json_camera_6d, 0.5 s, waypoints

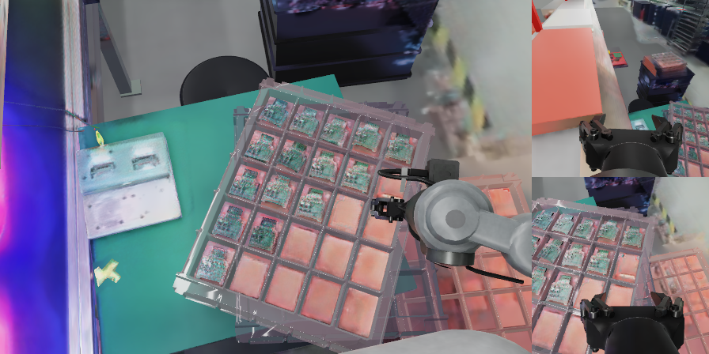R 249 59 943, 3 3 100, 100 7 -3, 85. L -382 -15 508, 7 -47 88, 100 4 -6, 89. Camera 987, 0 -44 -90
{"right": {"position": [0.249, 0.059, 0.943], "rotation": [0.075, -0.997, 0.024, 0.997, 0.074, -0.030], "gripper": 0.085}, "left": {"position": [-0.382, -0.015, 0.508], "rotation": [0.008, -0.884, -0.467, 0.997, 0.040, -0.060], "gripper": 0.089}}

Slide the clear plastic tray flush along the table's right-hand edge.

{"right": {"position": [0.317, 0.098, 0.937], "rotation": [-0.020, -0.999, -0.026, 1.000, -0.020, 0.012], "gripper": 0.085}, "left": {"position": [-0.382, -0.015, 0.508], "rotation": [0.008, -0.884, -0.467, 0.997, 0.040, -0.060], "gripper": 0.089}}
